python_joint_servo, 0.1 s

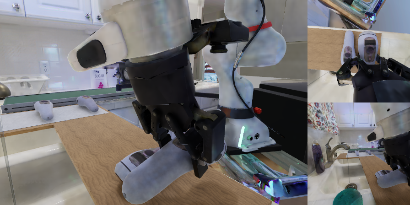R joints 46 9 0 -121 5 112 12, 314 352 91, -29 -18 -94, -51 86 -1, 61. Camera 400 591 237, -16 -96 -22, -99 17 0
arm.servo_j([0.799, 0.165, 0.001, -2.119, 0.082, 1.950, 0.217])
arm.gripper.move(0.061)

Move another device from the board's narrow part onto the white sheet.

arm.servo_j([0.770, 0.137, -0.011, -2.128, 0.054, 1.929, 0.130])
arm.gripper.move(0.021)
